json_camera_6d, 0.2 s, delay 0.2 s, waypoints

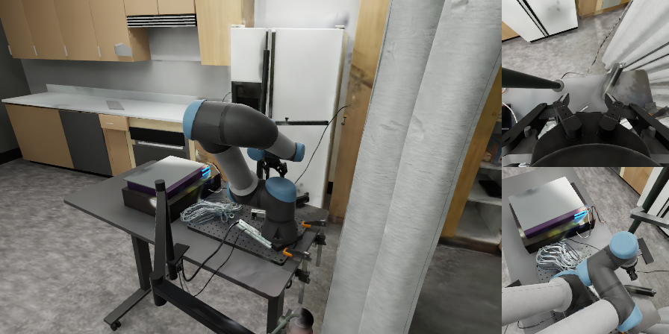R 115 41 1392, 16 76 63, 80 27 -54, 74. Camera 746, 0 -91 -41
{"arm": {"position": [0.115, 0.041, 1.392], "rotation": [0.579, -0.587, 0.565, 0.799, 0.270, -0.538], "gripper": 0.074}}

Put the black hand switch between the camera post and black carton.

{"arm": {"position": [0.216, 0.107, 1.404], "rotation": [0.892, -0.329, 0.311, 0.425, 0.368, -0.827], "gripper": 0.074}}
